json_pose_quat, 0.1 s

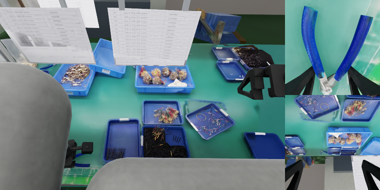R 320 -242 410, 54 3 -84, -3 100 2, 90. L 268 361 12, 0 0 -100, -97 -23 0, 48. Base. Camera 62 58 665, 68 0 -74, 1 -100 1
{"right": {"position": [0.320, -0.242, 0.410], "rotation": [0.281, -0.011, 0.960, 0.013], "gripper": 0.090}, "left": {"position": [0.268, 0.361, 0.012], "rotation": [0.001, 0.783, -0.621, -0.001], "gripper": 0.048}, "base": [0.000, 0.000, 0.000]}

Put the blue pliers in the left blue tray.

{"right": {"gripper": 0.089}, "left": {"gripper": 0.004}}
